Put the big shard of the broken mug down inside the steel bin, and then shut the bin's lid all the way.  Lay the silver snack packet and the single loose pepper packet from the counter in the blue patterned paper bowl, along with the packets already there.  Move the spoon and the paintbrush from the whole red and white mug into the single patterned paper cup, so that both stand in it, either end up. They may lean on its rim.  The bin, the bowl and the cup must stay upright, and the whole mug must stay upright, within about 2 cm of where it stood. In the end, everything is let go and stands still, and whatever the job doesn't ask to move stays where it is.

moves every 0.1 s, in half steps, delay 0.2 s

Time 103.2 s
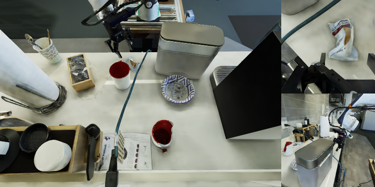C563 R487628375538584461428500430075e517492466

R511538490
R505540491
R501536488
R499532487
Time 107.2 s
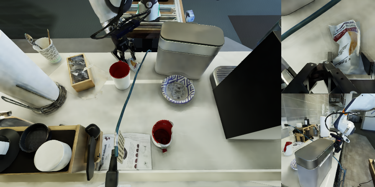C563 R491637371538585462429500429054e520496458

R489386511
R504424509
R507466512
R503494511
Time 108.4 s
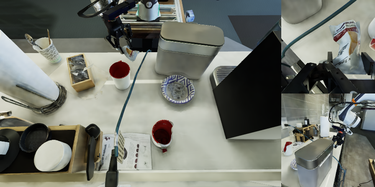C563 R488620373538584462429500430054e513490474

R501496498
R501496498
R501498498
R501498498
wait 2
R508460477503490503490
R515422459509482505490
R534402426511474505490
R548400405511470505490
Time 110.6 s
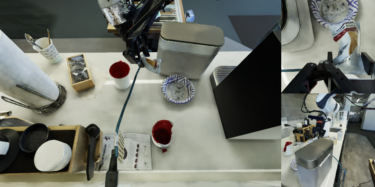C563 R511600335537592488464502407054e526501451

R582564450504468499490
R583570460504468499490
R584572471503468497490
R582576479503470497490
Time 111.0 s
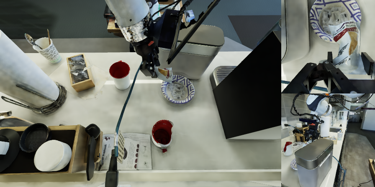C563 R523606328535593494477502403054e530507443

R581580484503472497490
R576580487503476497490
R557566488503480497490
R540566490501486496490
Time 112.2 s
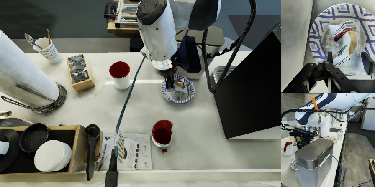C563 R539625326533594503495505400054e536517434

R519544497498498491490
R517540498500498494490
R515536498500498494490
R513530499500498494490
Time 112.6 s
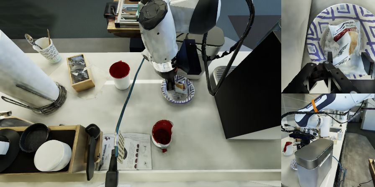C563 R540627325534594502495504400054e537518433

R513528497500498494490
R513528497498498493490
R513528497498498493490
R509526498500498494490
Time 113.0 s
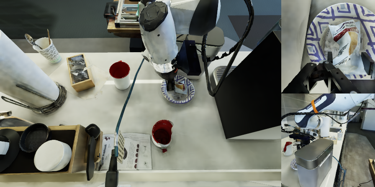C563 R541628325534594502495504400054e537519433

R504518501
R500508500
hold
R501494496
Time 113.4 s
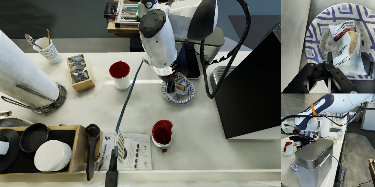C563 R542632326536593503496505400054e537520432

R503494497
R502494499
R502496501
hold
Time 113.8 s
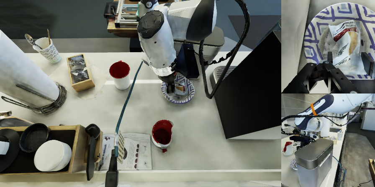C563 R542631325536593502496504400054e536520432

hold
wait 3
R499498502500500500515
R499498502500500500515
R499498502500500500515
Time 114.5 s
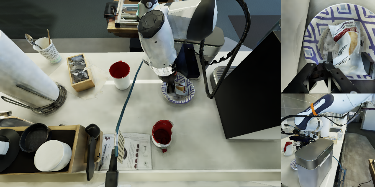C563 R542631325536593502496504400054e536520432

R499498502500500500509
hold
hold
hold
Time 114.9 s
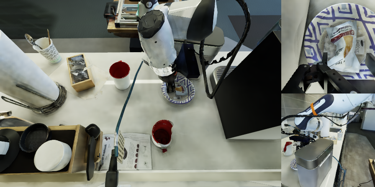C563 R542631325536593502496504400069e536520432

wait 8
R489462503
R477424502
R468390502
R463368500
R461364498
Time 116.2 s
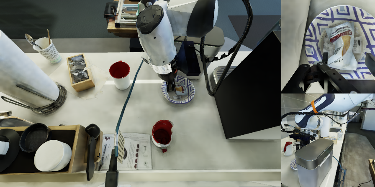C563 R540624325537593501496503400068e535517434

R464368495
R474412495
R485456496505500505500
R492492498505500505500
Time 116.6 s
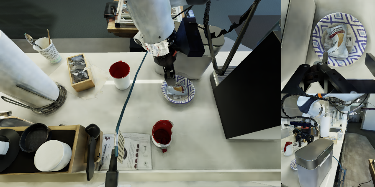C563 R535603324539592500496502400068e531511438

R495510497507500506500
R495512497505500505500
R493512494505500505500
R496510493503500505500
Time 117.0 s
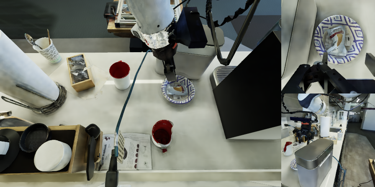C563 R535601325539592501496503400068e530510439

R496506491
R496502493
R497498495
hold
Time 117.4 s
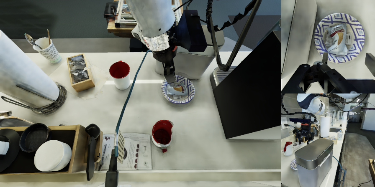C563 R534602324537593502496504400068e531511438

hold
hold
hold
hold
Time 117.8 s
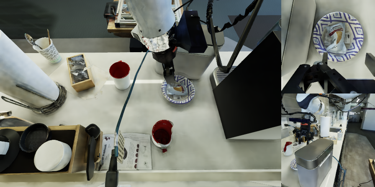C563 R534602323537593502496504400068e531512437

hold
hold
hold
hold
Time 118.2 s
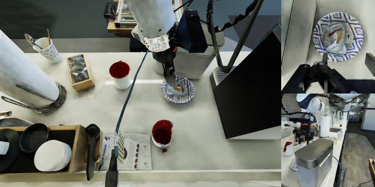C563 R534602323537593502496504400068e531512437

hold
hold
hold
hold
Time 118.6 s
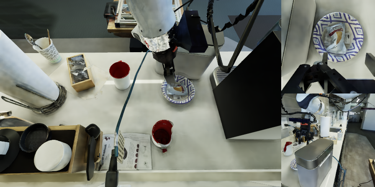C563 R534602323537593502496504400068e531512437

hold
hold
hold
hold
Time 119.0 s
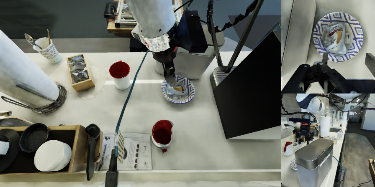C563 R534602323537593502496504400068e531512437

done
